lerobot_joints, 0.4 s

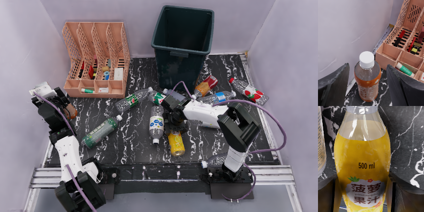R joints 46 101 62 -40 -1 36, 207 -56 35, 13 14 -98, 18 -98 -12, 53. L joints 30 49 30 18 0 0, 288 479 263, 85 52 -1, 52 -85 0, 55. Camera -179 4 954, 51 1 -86, 0 -100 -2
{"right_j1.pos": 46.2, "right_j2.pos": 101.4, "right_j3.pos": 62.1, "right_j4.pos": -40.0, "right_j5.pos": -1.3, "right_j6.pos": 36.5, "right_grip.pos": 60, "left_j1.pos": 30.2, "left_j2.pos": 49.1, "left_j3.pos": 30.0, "left_j4.pos": 17.9, "left_j5.pos": 0.0, "left_j6.pos": 0.3, "left_grip.pos": 62}

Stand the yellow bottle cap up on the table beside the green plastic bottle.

{"right_j1.pos": 46.1, "right_j2.pos": 99.7, "right_j3.pos": 63.9, "right_j4.pos": -43.4, "right_j5.pos": -1.4, "right_j6.pos": 36.4, "right_grip.pos": 14, "left_j1.pos": 30.2, "left_j2.pos": 49.1, "left_j3.pos": 30.0, "left_j4.pos": 17.9, "left_j5.pos": 0.0, "left_j6.pos": 0.3, "left_grip.pos": 63}
